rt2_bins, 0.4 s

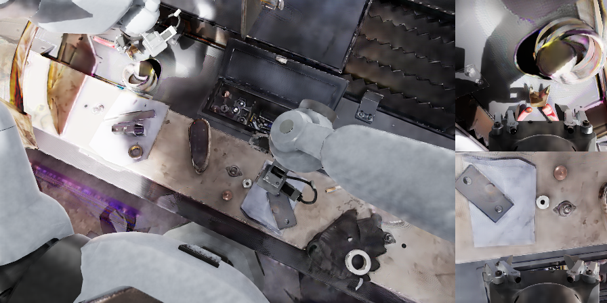R 378 -44 70, 19 12 -97, 7 99 13, 85. L 541 459 34, 18 45 -88, -92 39 1, 60. Camera 144 -30 773, 27 12 -96, 40 -91 0

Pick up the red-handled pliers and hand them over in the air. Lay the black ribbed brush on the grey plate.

0 117 173 128 122 121 168 12 128 128 128 128 128 128 81
